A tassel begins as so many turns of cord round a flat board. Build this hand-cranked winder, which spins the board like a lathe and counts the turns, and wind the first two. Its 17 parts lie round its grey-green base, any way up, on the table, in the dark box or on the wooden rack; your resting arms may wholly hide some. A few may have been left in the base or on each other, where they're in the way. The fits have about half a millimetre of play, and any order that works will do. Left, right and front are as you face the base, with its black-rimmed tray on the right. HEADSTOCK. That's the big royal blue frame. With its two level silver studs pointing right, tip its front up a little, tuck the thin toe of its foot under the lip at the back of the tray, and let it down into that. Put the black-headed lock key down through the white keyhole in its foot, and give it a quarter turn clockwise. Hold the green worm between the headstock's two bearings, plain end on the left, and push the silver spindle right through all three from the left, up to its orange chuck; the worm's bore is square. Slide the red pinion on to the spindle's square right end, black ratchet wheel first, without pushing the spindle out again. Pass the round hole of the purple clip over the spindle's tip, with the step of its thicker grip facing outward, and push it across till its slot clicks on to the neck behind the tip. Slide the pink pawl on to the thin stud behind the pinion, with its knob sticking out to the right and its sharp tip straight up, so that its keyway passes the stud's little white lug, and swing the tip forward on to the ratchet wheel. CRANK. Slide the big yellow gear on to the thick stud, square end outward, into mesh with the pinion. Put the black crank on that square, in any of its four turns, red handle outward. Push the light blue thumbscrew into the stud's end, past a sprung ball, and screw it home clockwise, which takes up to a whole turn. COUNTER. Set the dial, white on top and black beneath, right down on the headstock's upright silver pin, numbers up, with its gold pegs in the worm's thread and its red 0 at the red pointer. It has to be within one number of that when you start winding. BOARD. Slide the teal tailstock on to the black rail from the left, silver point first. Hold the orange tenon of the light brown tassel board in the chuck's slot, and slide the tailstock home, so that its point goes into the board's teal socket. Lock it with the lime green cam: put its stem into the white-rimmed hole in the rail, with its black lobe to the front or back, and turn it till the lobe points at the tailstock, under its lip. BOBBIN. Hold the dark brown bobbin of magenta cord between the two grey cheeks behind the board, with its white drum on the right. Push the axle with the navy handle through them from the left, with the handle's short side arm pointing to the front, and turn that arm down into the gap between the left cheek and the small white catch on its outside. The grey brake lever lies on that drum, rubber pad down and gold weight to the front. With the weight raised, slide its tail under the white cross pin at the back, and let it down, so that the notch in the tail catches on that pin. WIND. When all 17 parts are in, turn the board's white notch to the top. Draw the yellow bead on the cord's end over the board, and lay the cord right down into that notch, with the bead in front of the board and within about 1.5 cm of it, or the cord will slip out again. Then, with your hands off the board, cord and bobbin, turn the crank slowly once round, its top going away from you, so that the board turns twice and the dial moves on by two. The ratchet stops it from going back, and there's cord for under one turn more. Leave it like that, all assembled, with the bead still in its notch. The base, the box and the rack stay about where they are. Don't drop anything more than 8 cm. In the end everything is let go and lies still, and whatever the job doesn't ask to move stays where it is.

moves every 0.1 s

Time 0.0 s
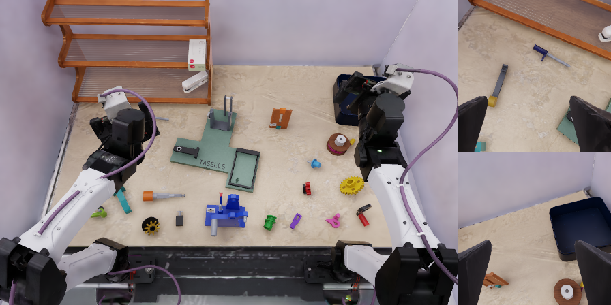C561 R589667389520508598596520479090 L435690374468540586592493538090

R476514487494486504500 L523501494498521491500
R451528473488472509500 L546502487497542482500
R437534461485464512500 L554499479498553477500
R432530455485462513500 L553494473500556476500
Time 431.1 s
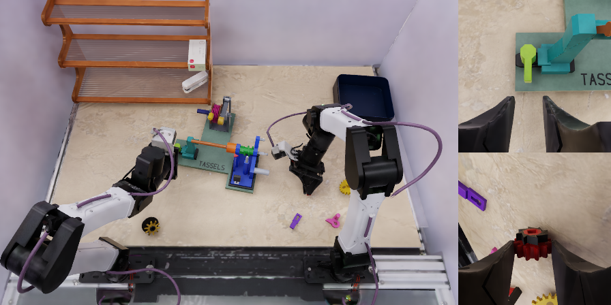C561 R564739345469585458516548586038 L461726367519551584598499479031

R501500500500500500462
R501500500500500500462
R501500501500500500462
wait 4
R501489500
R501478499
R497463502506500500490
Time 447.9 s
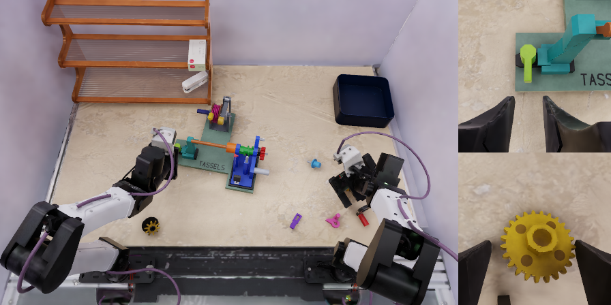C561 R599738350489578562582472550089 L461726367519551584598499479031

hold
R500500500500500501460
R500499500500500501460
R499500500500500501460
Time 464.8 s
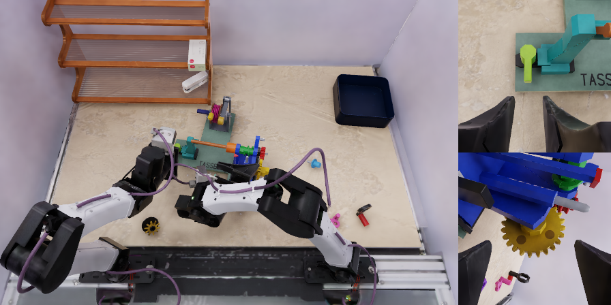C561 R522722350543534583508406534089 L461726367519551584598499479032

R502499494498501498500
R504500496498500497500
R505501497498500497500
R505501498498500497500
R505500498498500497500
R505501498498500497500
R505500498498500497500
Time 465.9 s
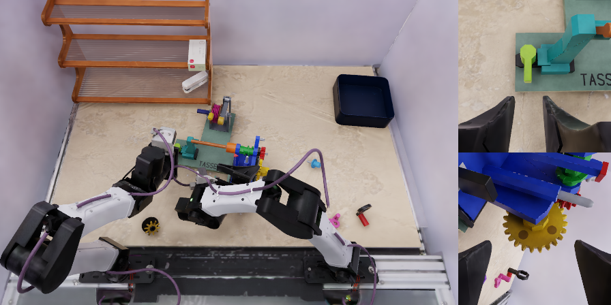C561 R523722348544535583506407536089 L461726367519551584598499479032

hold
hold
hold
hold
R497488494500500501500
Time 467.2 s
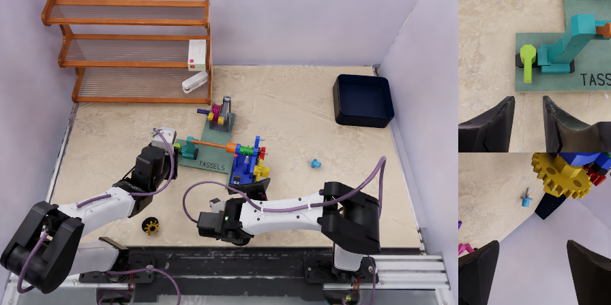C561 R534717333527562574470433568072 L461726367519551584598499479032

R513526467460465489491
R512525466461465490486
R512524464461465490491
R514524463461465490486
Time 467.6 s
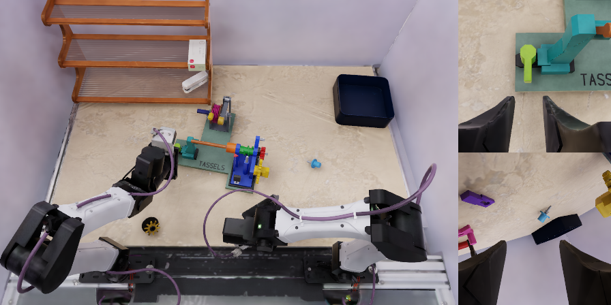C561 R542723324517583554441465573056 L461726367519551584598499479032

R517523462460465489491
R520520466465469489486
R523517471469474490491
R516513480478483493494
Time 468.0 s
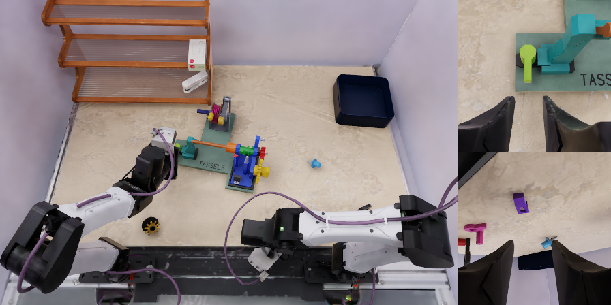C561 R548728315514594531420492560041 L461726367519551584598499479032

R508509488486490496500
R500505493492494499500
R498504496495497500500
R499503497496499501500
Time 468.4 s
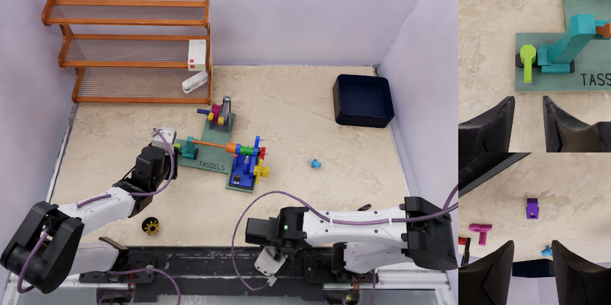C561 R549729313515596525417499555040 L461726367519551584598499479032

R499503497496499501500
R499502498
hold
hold
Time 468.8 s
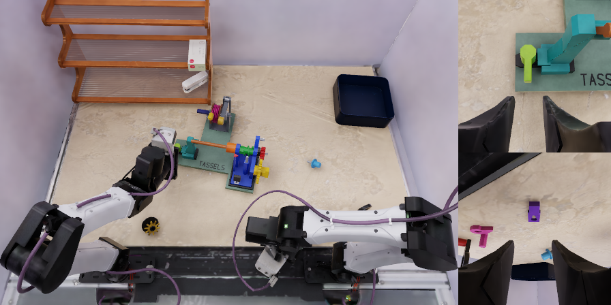C561 R550729313515596522416500554040 L461726367519551584598499479032

hold
hold
hold
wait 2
R496511507498501506492
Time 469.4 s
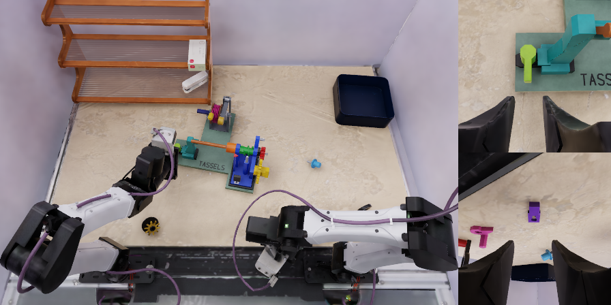C561 R550730313514597522416500555040 L461726367519551584598499479032

R493520512495501510492
R492523514494501511493
R491522510495499509500
R490520506497497506500
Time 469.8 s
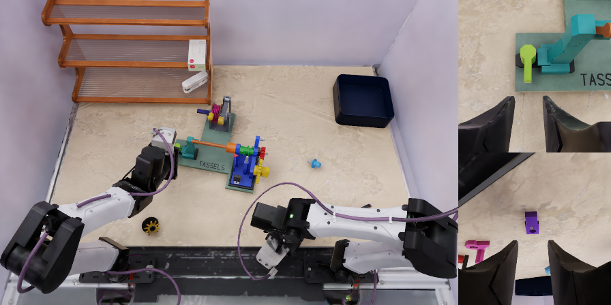C561 R551736316508598516419497558032 L461726367519551584598499479032

R493519503498497504500
R497517502
R497513502499499501500
R498511501
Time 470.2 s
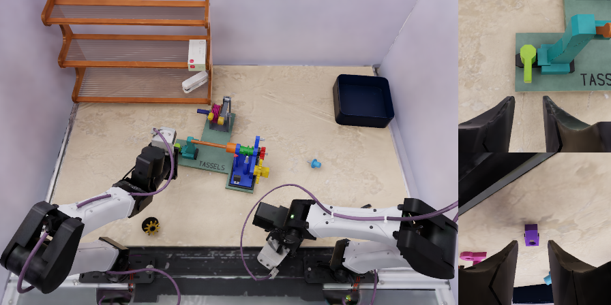C561 R551740317507599515418497557032 L461726367519551584598499479032

R499510501499500499500
R502512500
R503512499498500498500
R502510499
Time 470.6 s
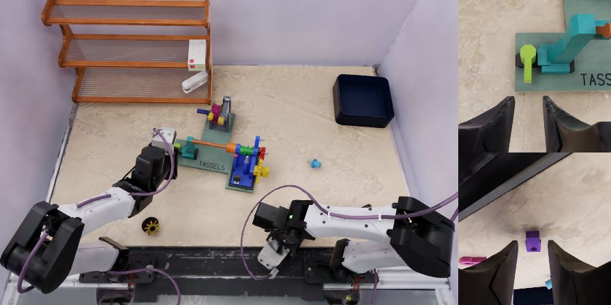C561 R552742317508599515418498558032 L461726367519551584598499479032

R500507499
R499505500
R499504499
R499504499
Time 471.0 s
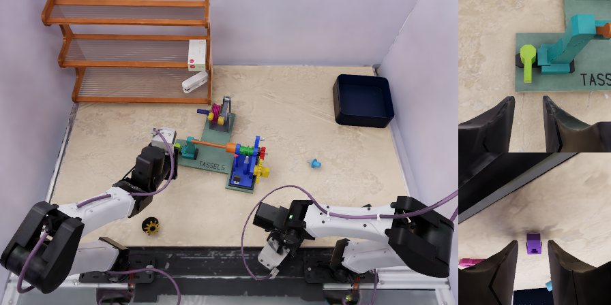C561 R552743317508599514418498558032 L461726367519551584598499479032

R499503499
R499503499
R500502499
hold
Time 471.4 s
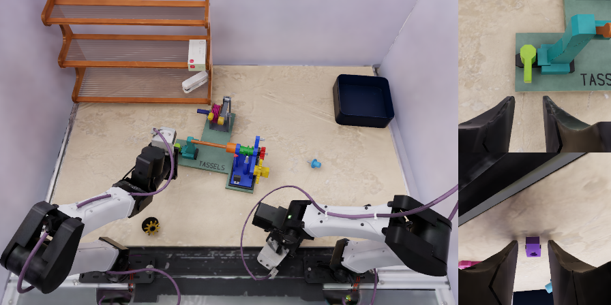C561 R552743317508599514418499557032 L461726367519551584598499479032

hold
hold
hold
R500500500500500499468
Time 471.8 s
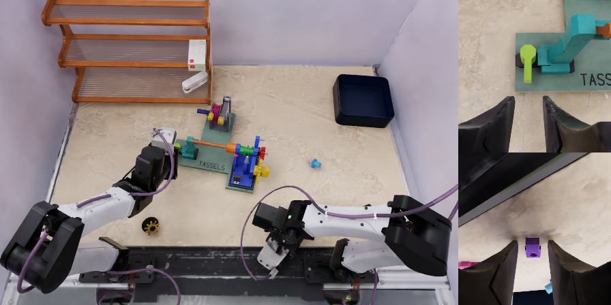C561 R552744317508599514418499557027 L461726367519551584598499479032

R500500500500500499468
R500500500500500499479
R500499500500501500488
R500499501500501500488
R500500501500501500488
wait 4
R505488498499500497490
R511477495498500495490
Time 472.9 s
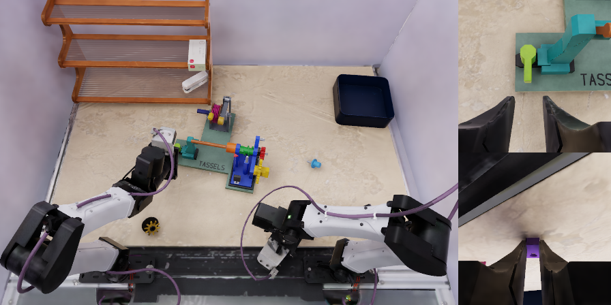C561 R552743317510599513418500557013 L461726367519551584598499479032

R502461500499499504490
R490448506500498515490
R477448514501496534490
R470454518501493546490
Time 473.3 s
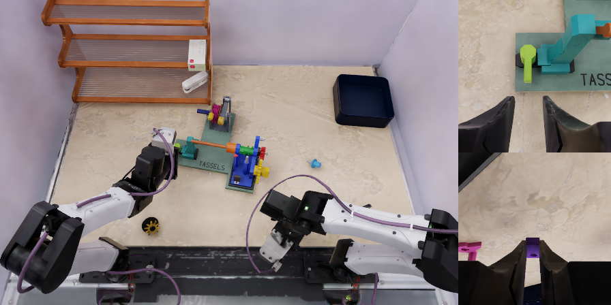C561 R550730320492599515421485559013 L461726367519551584598499479032

R471462518500493553490
R469465516500492555490
R470467519502494555490
R470463523505495556490
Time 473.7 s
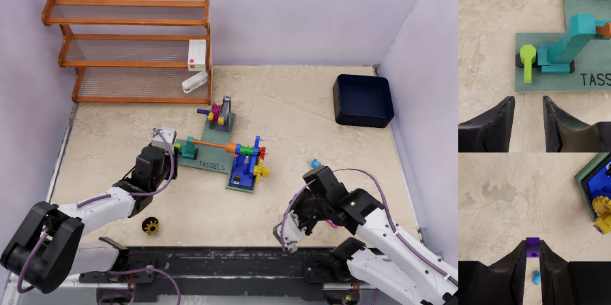C561 R548722327448583518442449564013 L461726367519551584598499479032

R467456539505501557490
R463449554504506557490
R463449561498507556490
R469451562492507555490
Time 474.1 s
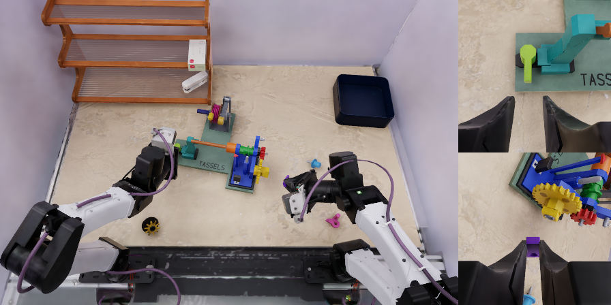C561 R542716342419552526481433572013 L461726367519551584598499479032

R487458560489508550490
R502463560490508546490
R492472540493502534490
R478483520495497524490
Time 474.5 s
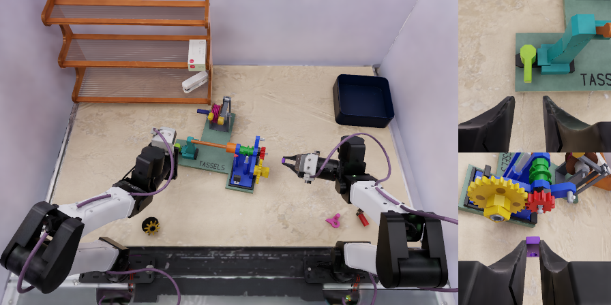C561 R542715359409524533516448584013 L461726367519551584598499479032

R476483506499494515490
R481481500503494509490
R490478500506496506490
R494483499506497504490
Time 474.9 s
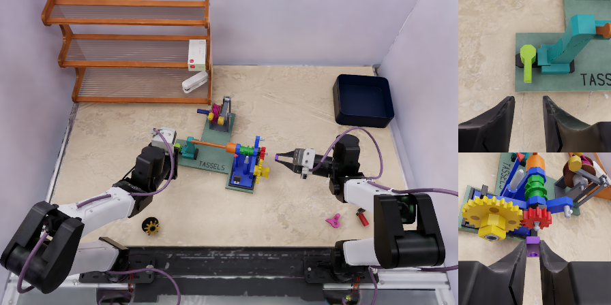C561 R538713360406518530518451585013 L461726367519551584598499479032

R495486498505497503490
R495489497504497502490
R496491497503497502490
R497494497502498501490
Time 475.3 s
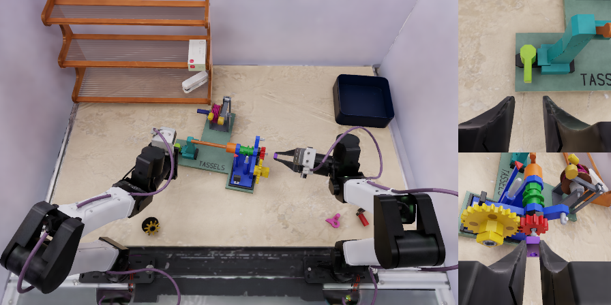C561 R537711360405515529518449585013 L461726367519551584598499479032

R499495498
R500497499
hold
hold
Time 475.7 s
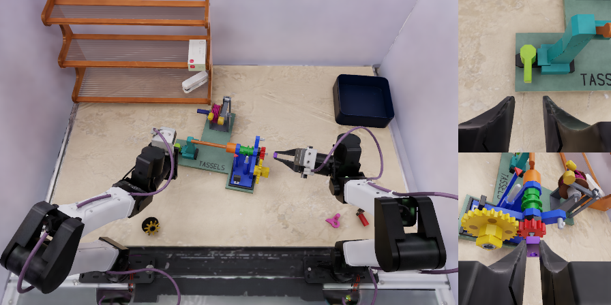C561 R536710360405514528517448584013 L461726367519551584598499479032

R500503500
R500503500
R500503500
R501502500
R501502501
R501502501
R501502501
R498501502500501500490
R496500504
R495500505501501501490
R494501505
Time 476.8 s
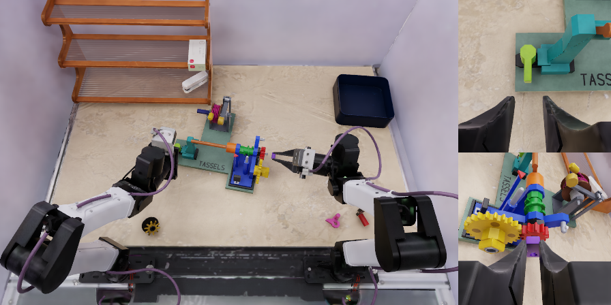C561 R535710359405514527516448584013 L461726367519551584598499479032

R494503505501501501490
R494502504
R497501505
R499499505
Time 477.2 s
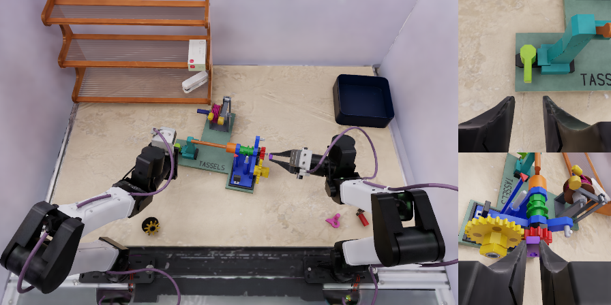C561 R533711359404513526516449584013 L461726367519551584598499479032

R500499505
R501500504
R501500504
R500501504
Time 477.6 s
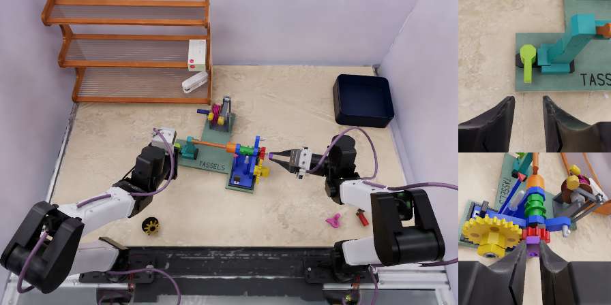C561 R533711360405513527517448584013 L461726367519551584598499479032

R500500503
hold
hold
hold
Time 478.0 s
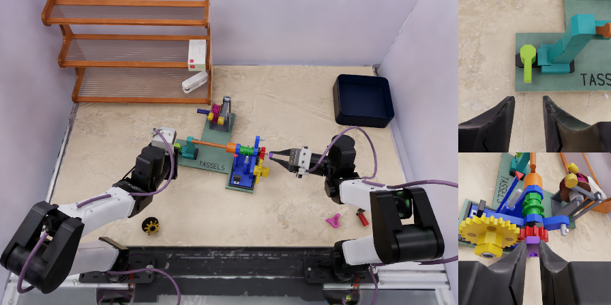C561 R533711360405513528517448584013 L461726367519551584598499479032

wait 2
R499500499499499499490
R498499499
hold
R499498501
R500496502
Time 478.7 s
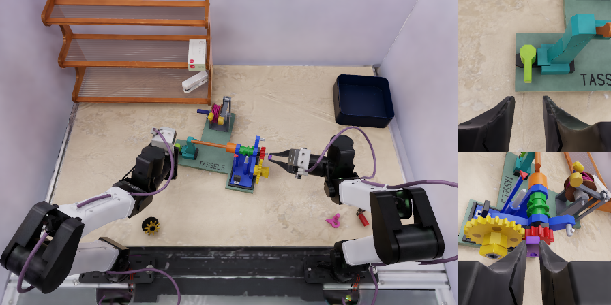C561 R533712359405514527517450585013 L461726367519551584598499479032

R500495503
R500495503
R500494504
R500494503
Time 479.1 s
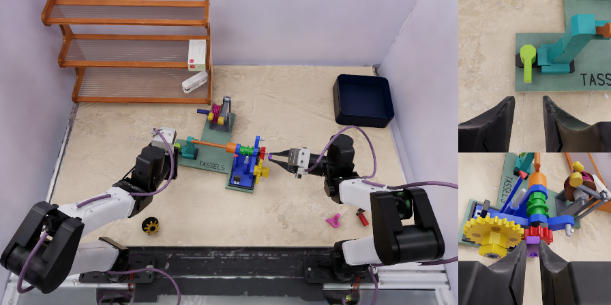C561 R533711360405514527516450585013 L461726367519551584598499479032

R500496502
hold
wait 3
R499500502501501500490
R497499503
